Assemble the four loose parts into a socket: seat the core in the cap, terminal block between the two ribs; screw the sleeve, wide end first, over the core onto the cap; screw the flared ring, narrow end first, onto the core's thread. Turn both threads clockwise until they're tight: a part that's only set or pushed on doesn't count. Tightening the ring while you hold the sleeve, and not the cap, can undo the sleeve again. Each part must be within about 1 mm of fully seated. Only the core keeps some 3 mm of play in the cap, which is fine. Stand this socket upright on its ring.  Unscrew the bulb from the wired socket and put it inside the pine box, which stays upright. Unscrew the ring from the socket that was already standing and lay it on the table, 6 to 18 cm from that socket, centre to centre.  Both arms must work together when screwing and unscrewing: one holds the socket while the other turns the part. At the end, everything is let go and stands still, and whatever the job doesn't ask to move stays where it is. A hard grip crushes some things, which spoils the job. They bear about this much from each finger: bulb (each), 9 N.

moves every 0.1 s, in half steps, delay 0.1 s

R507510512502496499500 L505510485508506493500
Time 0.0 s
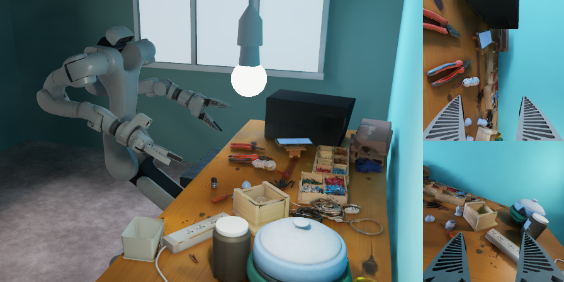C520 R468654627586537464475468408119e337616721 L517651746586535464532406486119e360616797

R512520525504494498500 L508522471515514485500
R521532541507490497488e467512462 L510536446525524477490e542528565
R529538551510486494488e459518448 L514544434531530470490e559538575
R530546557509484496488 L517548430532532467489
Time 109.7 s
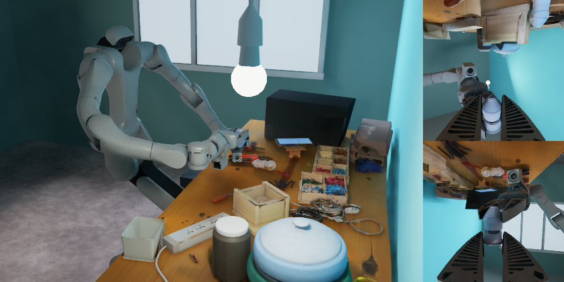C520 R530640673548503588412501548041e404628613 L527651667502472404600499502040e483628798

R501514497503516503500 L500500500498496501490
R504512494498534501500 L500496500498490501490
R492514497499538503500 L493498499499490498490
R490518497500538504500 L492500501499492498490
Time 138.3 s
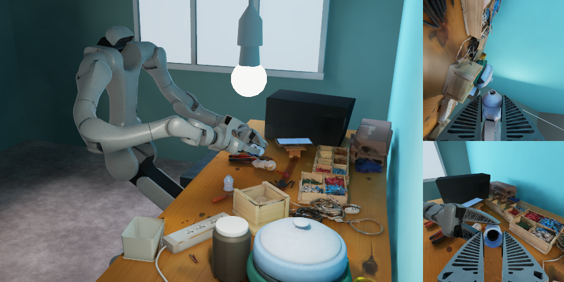C520 R543659672568542560565503424040e401631615 L547662673518496402544411512041e470639799

R495496493
R493496492
R492496490
R494496492
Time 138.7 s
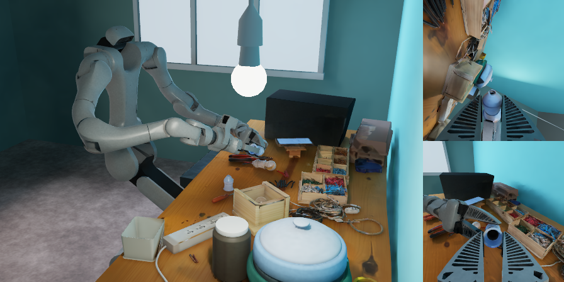C520 R542658671568542560567497426040e400631614 L547662673518496402544411512041e470639799

R496500495
hold
hold
hold
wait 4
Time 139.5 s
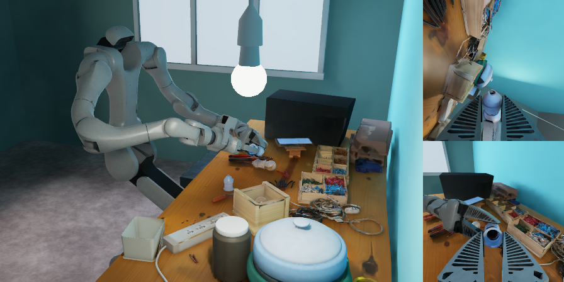C520 R541658670568541560567497426040e399631614 L547662673518496402544411512041e471639799

hold
R494496496 L503502503
R487492490 L509506505
R480494482500502504500 L512510504503502490490
R475498476497504508500 L513512501507506480490
R477522470491514521500 L515514483516512455490
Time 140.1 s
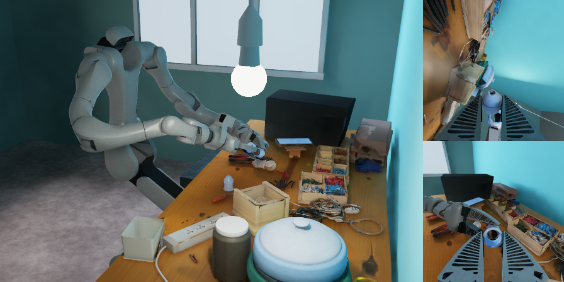C520 R538656667568543559566498425040e398629612 L548665673516498401538408508041e475636797

R481542469490520532500 L515520468522516433490
R486544471487522538500 L516516461526520420490e568440481
R490540471485524538500 L520518459527522413490e560442484
R488542477484522539500 L531510464526520410490e547452487
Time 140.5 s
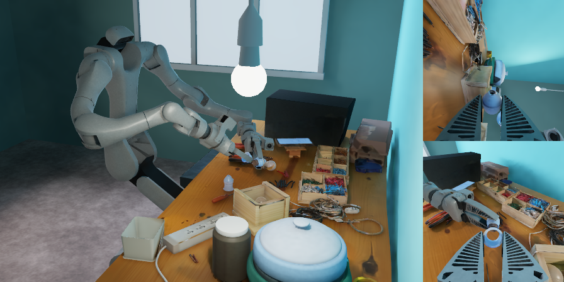C520 R534667660562565543552508415040e405626612 L548675666504512401490401488041e484629794

R489542479485522538500 L528506463523518415490
R491540478486524540500 L526510463523516419490
R490538480488524539500 L522514463523518424490
R496536454483528542500e590408487 L516514461523518424490
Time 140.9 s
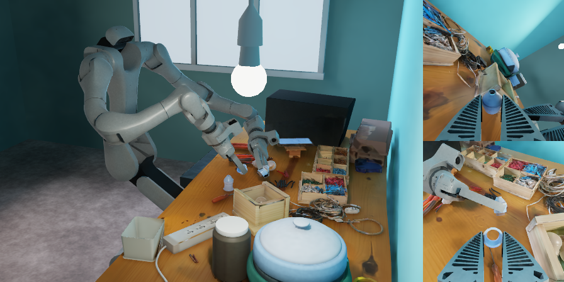C520 R529678658546583530536513408040e422622616 L551681658502530405436427476041e490623791

R499534444479530543500e597412505 L518512460524518421490
R507528443479530539500e593424522 L516516461523518424490
R513526453483526533500e585438534 L516516461521518429490
R516528472488516518500 L515524463519514440490
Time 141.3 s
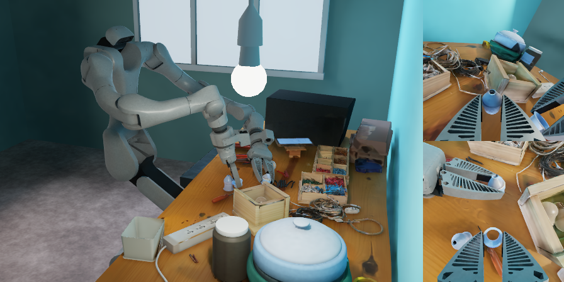C520 R525688651525596515517511402040e435612618 L553687652508543410407471477041e492621789

R514534486493508509500 L514528466514512451490
R503544497496502506500 L510538472506508474490
R501546497e502494499 L513548479501502491490
R496538502e495488489 L508538488
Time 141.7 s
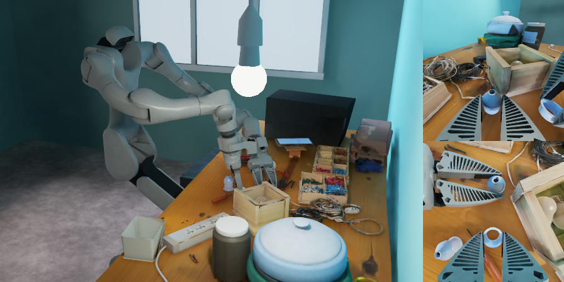C520 R525699650517598510511508401040e441609623 L557698646516548414402500482041e493622783

R513506488 L501520491
R511500489 L500508496
R503504492 L499506498
R501502493e499482487
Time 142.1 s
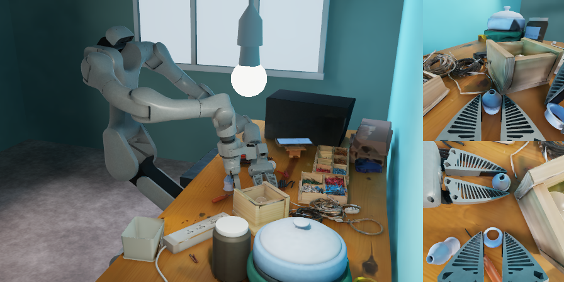C520 R527700649519598510511508401040e441608621 L557701645516548414402500482041e493623780

R501502493e499482487
R505494491
R504496494
R501498493
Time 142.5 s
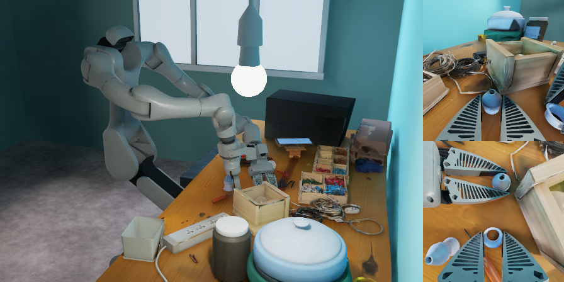C520 R527700649519598510511508401040e441606620 L556701645516548414402500482041e493623779

R500498496
hold
hold
hold
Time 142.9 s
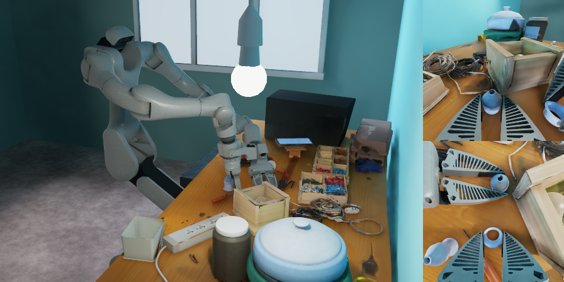C520 R527700648519598509511507401040e441606620 L557701645516548414402500482041e493623779

R500500500500500500514 L500500500500500500519
R500500500502500499509 L500500500500500500519
L500500500500500500513
hold
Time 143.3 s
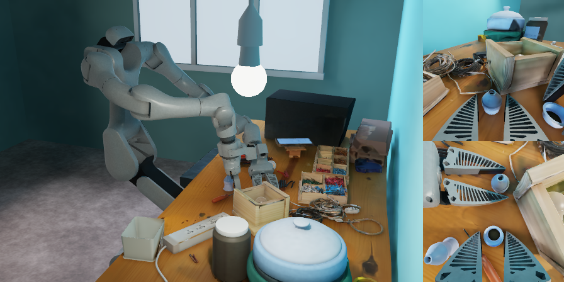C520 R527700648519598510511508401049e441606620 L557701645516548414402500482057e493623779

hold
hold
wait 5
R498486501 L498484512
R500470500 L496468523
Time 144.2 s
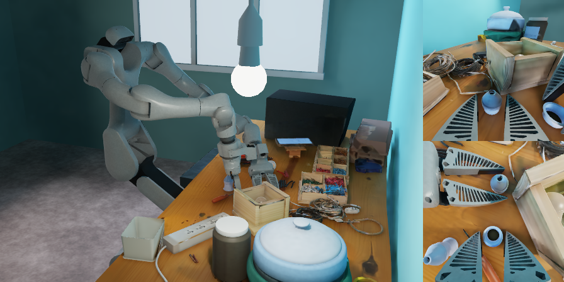C520 R527700648519598510510508401049e440605619 L556699645515547413401501483058e493623782

R502448499503506497500 L496458547503496503500
R502432499505510491500e474460459 L491454562509494505500
R503432497513520484500e441468436 L487468579528488510500
R509426490517530478500 L486484588544482517500
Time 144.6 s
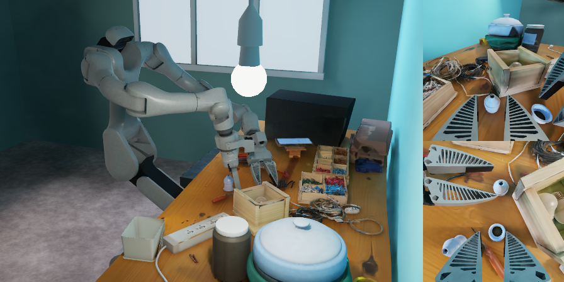C520 R526690650523596513506512401049e436602614 L555690654517552416402499480058e493619791

R501434487521534476500 L486482592551480518500
R491446493523532478500 L486480592553480517500
R487454495527530480500 L485480590548480517500
R487456499530528483500 L483478585545478516500
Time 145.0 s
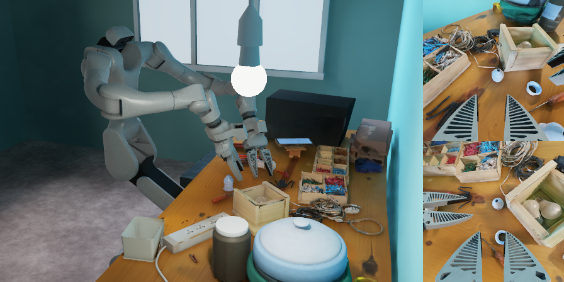C520 R528675650543588520488528405049e418601603 L553687673519579442407496464058e497610793

R487456501532524489500 L482486587538476515500
R486458503535520490500 L502480610539470510500e537388491
R489458505537518491500 L513480633533462506500e519416525
R487462505540518492500 L512486646527456502500e502438551
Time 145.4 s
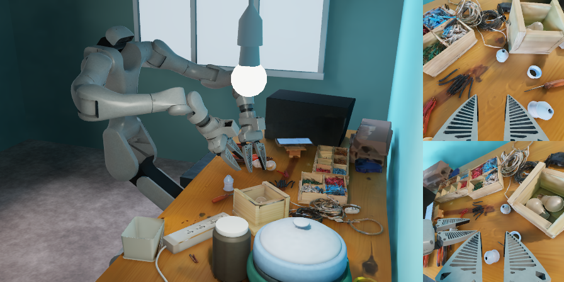C520 R527665652556576533478552418049e402601598 L547687685517591462412496452058e502599790

R489462505543514493500 L514496654514448497500e474464599
R489464505543512493500 L512508655503446490500e450480631
R491462504543512495500 L508524640493452488495
R489462505543512495500 L494530623489458489495
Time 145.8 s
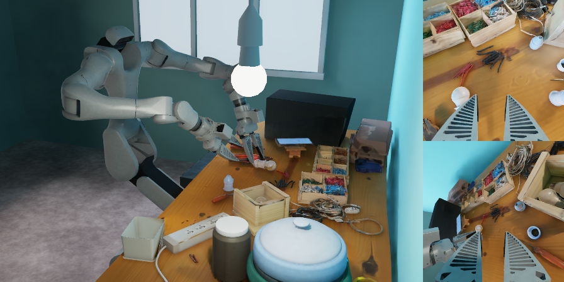C520 R526654655565557551475579444049e389600597 L550686713533591473435501424055e496591808

R490472502535510496500 L491534605493466492500
R492484501527508498500 L487530583495474493500
R494492500519504499500e486512503 L492518553496484495500
R496498500512502502500e491514504 L491514536497490499500
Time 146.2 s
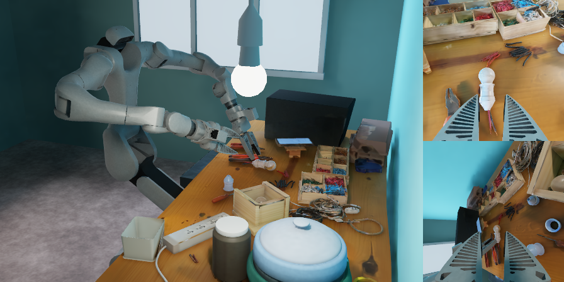C520 R525647655570543557476589462049e384600597 L549690729543587476451500413052e485589823

R492510506508502503500 L495508519
R494508507 L497504508
hold
hold
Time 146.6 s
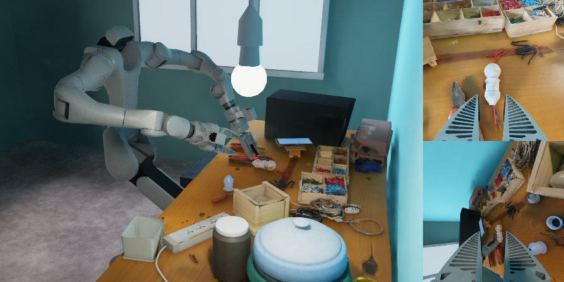C520 R524648656570542558475590465049e383601598 L549691731544587476453499412052e484588824

hold
L503514497
L510528492502500499500
L511538491
L511538491
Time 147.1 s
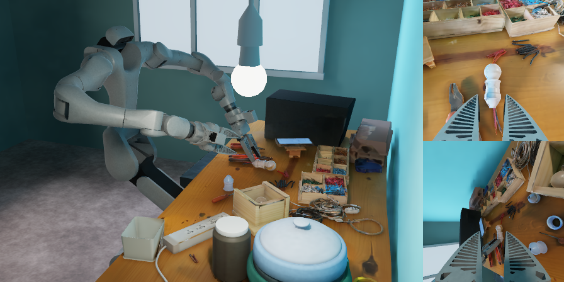C520 R524648656570542558475590465049e383601598 L551694730544587477453500412052e484590823

L508532493
L506526493
L502518495
L497512499
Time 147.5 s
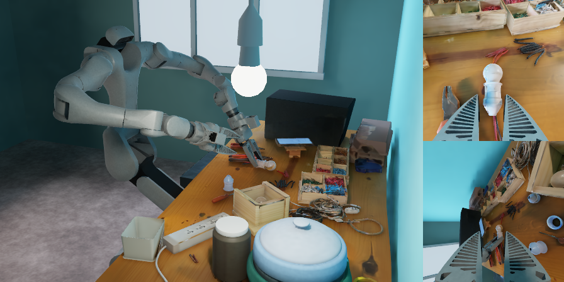C520 R524648656570542558475590465049e383601598 L554699728545586477454500411052e486594821

L496508500
L496506502
L496506502
L496506502
L496504502
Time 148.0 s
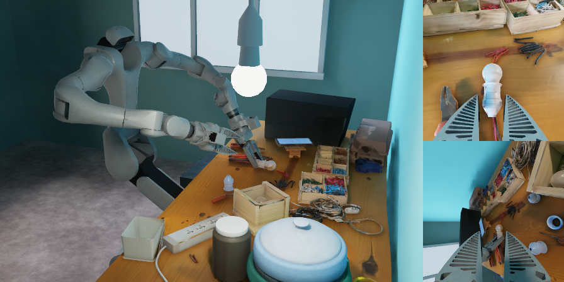C520 R524648656570542558475590465049e383601598 L554700728544587477454500411052e486595820

L496504502
hold
hold
hold
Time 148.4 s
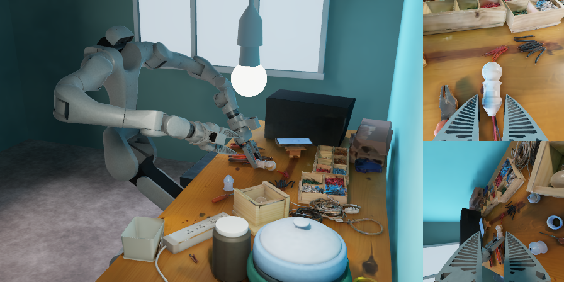C520 R524648656570542558475590465049e383601598 L553701728544587477453500412052e486595820

hold
L500500500501500502478
L500500500501500502478
L502498499500498500490
L500498500500498500491
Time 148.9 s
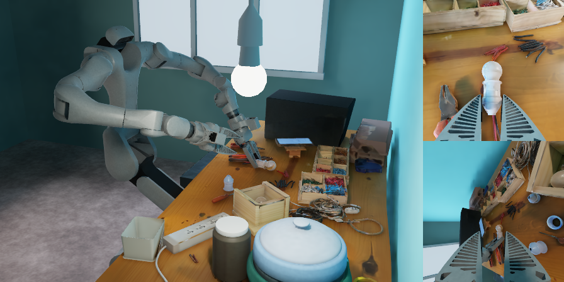C520 R524648656570542558475590465049e383601598 L553701729544587477453500412041e486595820

L499498498500500500491
hold
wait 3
R503502501 L497476503
R506504504 L495452509
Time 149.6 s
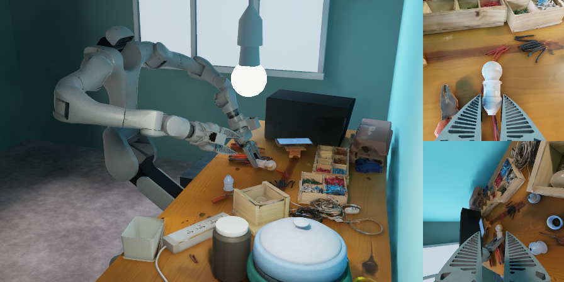C520 R524648656570542558475590465049e383601598 L552699728543587477454500411041e486594821

R512506508 L501434497497512488490
R513510512 L502428484497524477490
R513512512 L499444460496540463490
R513514512 L499458440493554451490
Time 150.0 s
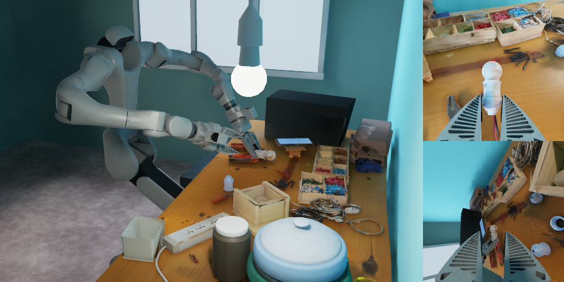C520 R526648658570541558475591466049e385602598 L553686725551581469443505418041e483588825

R515514511 L488474429490560450490
R513514512 L488478429490562448490
R513514512 L488476423489564446490e477530512
R513514512e516526508 L491476421490566444490e486554502
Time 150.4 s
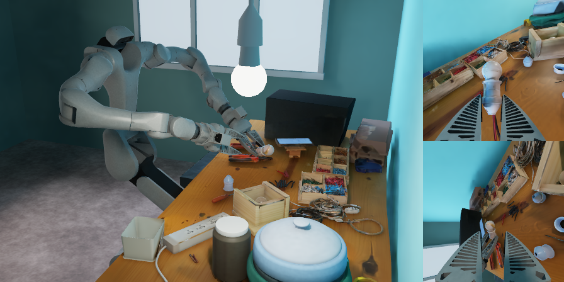C520 R529650660570541558475591466049e388605599 L555677709559555440420528448041e478588829

R513514512e516528508 L481494421491566445490
R507524517 L484488420491566445490
R512516514 L493476419489564446490
R517510510 L501462418486562445490
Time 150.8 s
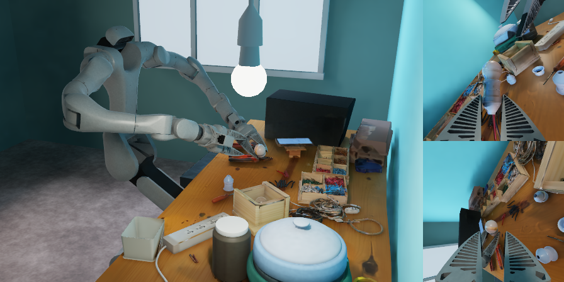C520 R532652663570542558475590466049e391609600 L553672690536527411424565489040e480603823

R514510507 L503462428486550456490
R509510507 L504464440490540465490
R506506504 L502474458493528477490
R505506502 L504478472494516485490e525516444
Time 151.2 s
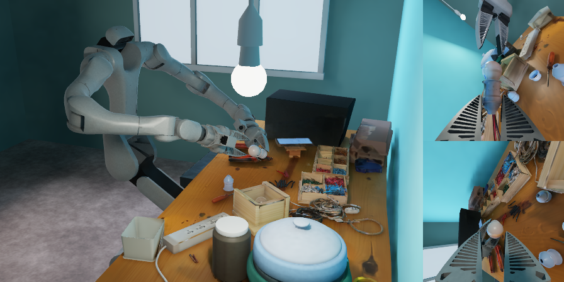C520 R534653664570542559475591466049e392610601 L553668680515515402441581504040e488613809

R504504498 L498490486499508492490e507510475
R502504499 L496500495
L496506502
L496506502
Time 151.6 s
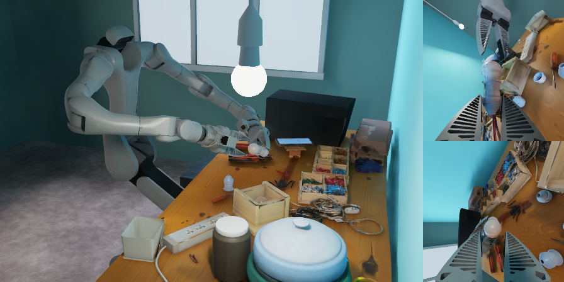C520 R534654665570542558475590466049e393611601 L553665677510512401445584505040e491615802

L496504502
L498504501
L499504503
hold
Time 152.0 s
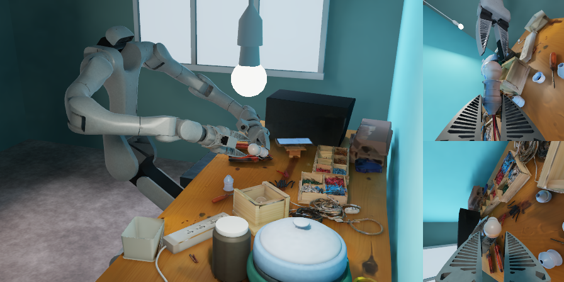C520 R534654665570542558475590465049e394611601 L553665677510513401446584505040e491615802

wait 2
R514506507500498500500
R527514517
R528512525502498499500
R525512524
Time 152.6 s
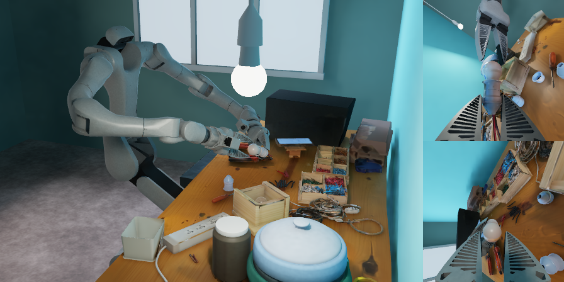C520 R538656667569542559475590465049e397613602 L553665677510513401446584506040e491615802

R524510521
R521508519
R517506515
R512506513
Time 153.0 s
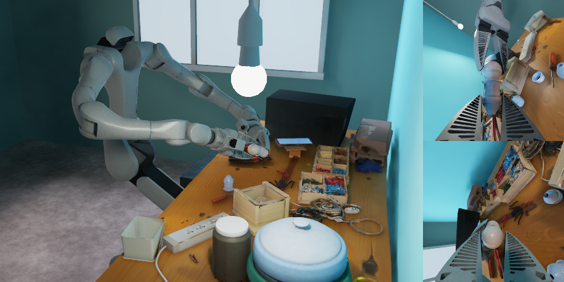C520 R542658670569542559475590465049e401616604 L553665677510513401446584506040e491615802

R507504508
R504502505
hold
hold
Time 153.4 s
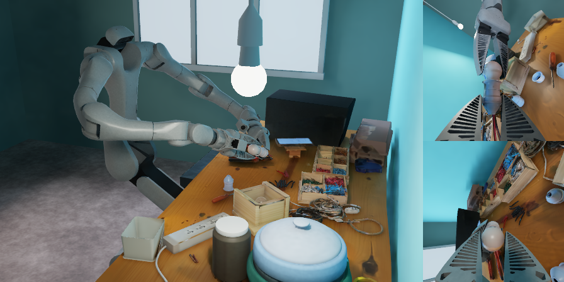C520 R543659671569542559475590465049e403617605 L553665677510513401446584506040e491615802

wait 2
R503500501
R503500503
R503500503
R503502503
R504502505
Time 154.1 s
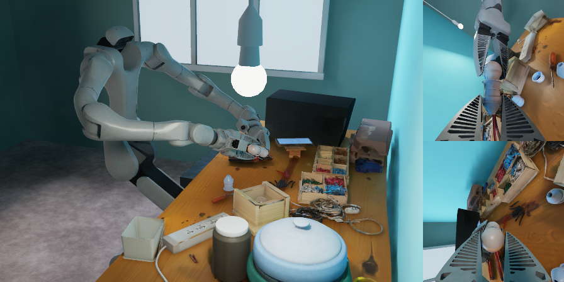C520 R544659672569542559475590465049e403617605 L553666677510513401446584506040e491615802

R504502505
R504500505
R503500503 L497498497
R504500505 L497498497
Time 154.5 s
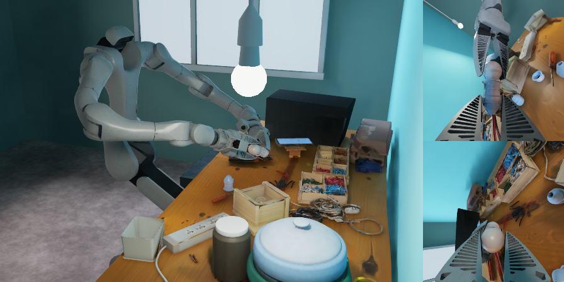C520 R545660672569542559475590465049e404617606 L554666678510513401446584506040e491615803

R504500505 L496498495
R502500504 L496496495
L494496496
L493496494
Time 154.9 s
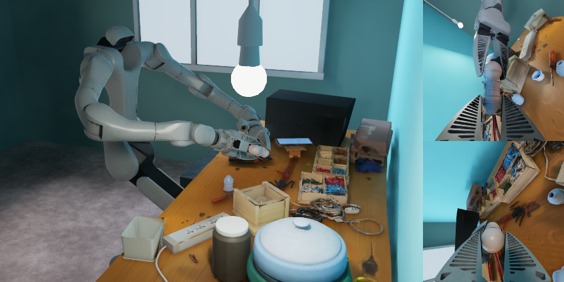C520 R545660672569542559475590465049e404618606 L554666678511514402446584506040e491615803

L493496494
L494496496
L494496496
L493496494
L493496494
L494496496
R502500504 L494496496
R502502506 L493496494
R502502506 L493496494
R502500504 L493496494
R500500504 L493494494
R500498504 L491494495
R500498504 L491494495
L491494495
L491494493
L491494493
L493494494
R496498502 L493494494
R496496500 L493494492
R495494498 L493494494
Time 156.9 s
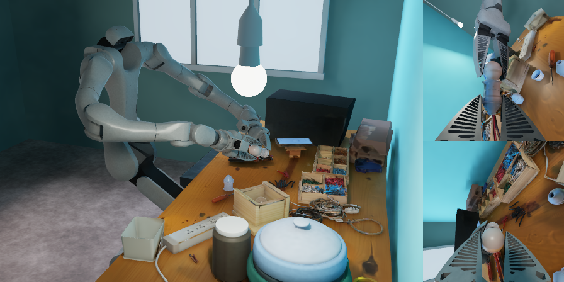C520 R545660672569542559475590465049e404618606 L554666678511514402445584506040e490615803

R493494499 L493494494
R496496500 L496496495
R498496501 L498496496
R498496501 L499498498
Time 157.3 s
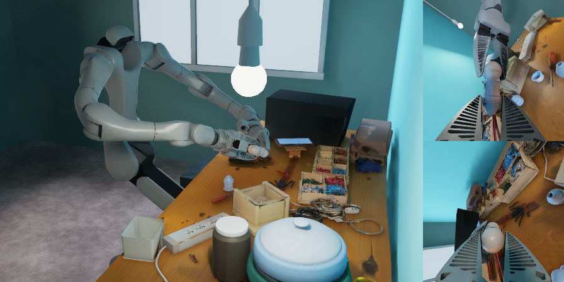C520 R544660672569542559475590465049e404617605 L553666678510513401445584506040e491615803

hold
R499496503
R499496503
R499496503
R499496503
R496496502
R495494498
R496494500500498496500
R498496501497496493500
R498498501489492489500
R498498501483490485500
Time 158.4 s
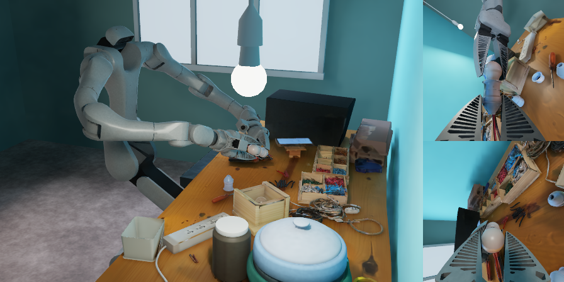C520 R544660672569541559479590462049e403617605 L553666677510513401446584506040e491615802

R498496501479488481500
R498496501476484478500
R498496501474484478500
R498496501475484480500
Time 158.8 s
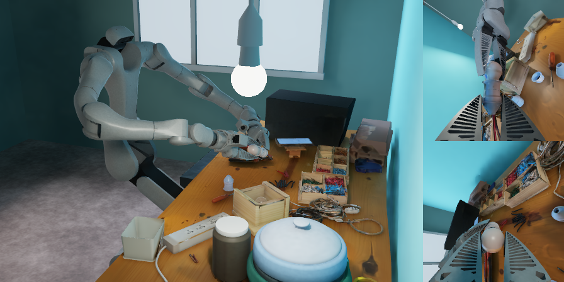C520 R544660672570541559496584446049e403617605 L553666677510513401446584506040e491615802

R498496501479486481500
R498496501482488482500
R498498501490494491500
hold
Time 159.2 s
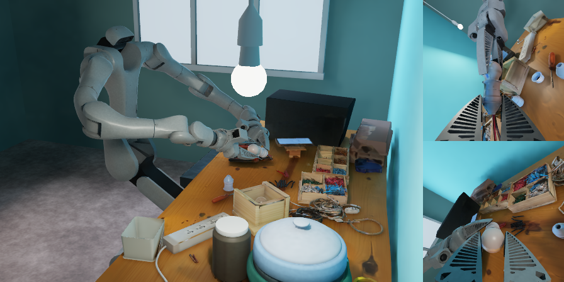C520 R544660672570541559513574434049e403616605 L553666677510513401446584506040e491615802

hold
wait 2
R500498500494496496500
R501500502489492489500
R501500502482488483500
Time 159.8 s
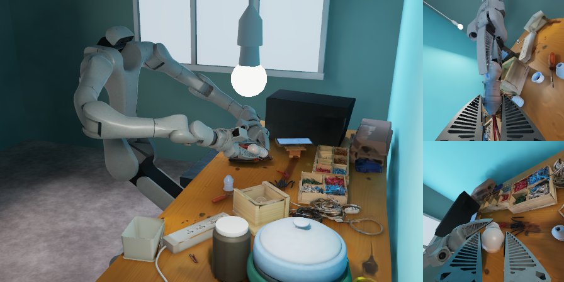C520 R544659672569541559516572432049e403616604 L553666677510513401446584506040e491615802

R502500504476486479500
R501498502474486478500
R501498502476484478500
R501498502476484478500
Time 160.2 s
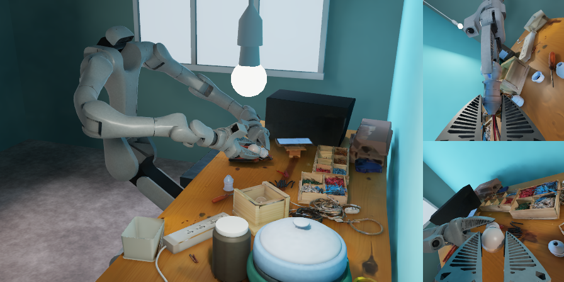C520 R544660672569541559533555423049e403615604 L553666677510513401446584506040e491615802

R501498502476486478500
R501496502476486478500
R498498501476484478500
R500498500474484478500
